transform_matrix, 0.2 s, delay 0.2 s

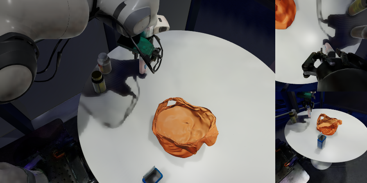R 634 170 82, 0 1 -100, -46 89 1, 62. Camera 286 -314 770, 30 44 -85, 83 -55 0
matrix: -0.887 -0.462 -0.003 0.634 -0.462 0.887 0.014 0.170 -0.004 0.014 -1.000 0.082; gripper: 0.062

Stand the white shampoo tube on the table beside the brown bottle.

matrix: -0.890 -0.456 0.001 0.638 -0.456 0.890 0.004 0.173 -0.003 0.003 -1.000 0.079
